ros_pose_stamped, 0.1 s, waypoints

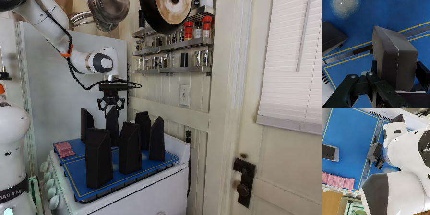R 431 193 238, 1 1 -100, -94 34 -1, 59. Camera 72 -646 444, 63 75 -17, 77 -64 3
pose: {position: {x: 0.4308, y: 0.1928, z: 0.2380}, orientation: {x: -0.573, y: 0.819, z: -0.002, w: 0.008}}
gripper: {position: 0.0590}

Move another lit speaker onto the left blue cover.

pose: {position: {x: 0.4461, y: 0.2186, z: 0.2378}, orientation: {x: -0.424, y: 0.906, z: 0.000, w: 0.002}}
gripper: {position: 0.0189}
